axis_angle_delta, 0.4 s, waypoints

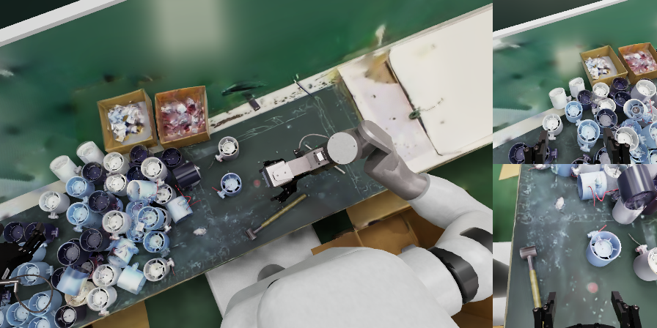R 274 -72 100, 7 62 -78, 100 -4 6, 70. L 365 444 285, 76 -29 -58, -38 -92 -4, 70. Camera 152 48 983, 21 -9 -97, -40 -91 0

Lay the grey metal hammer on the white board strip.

right position: -6.6 1.6 -3.6; rotation: -0.51 0.15 0.85 13.4
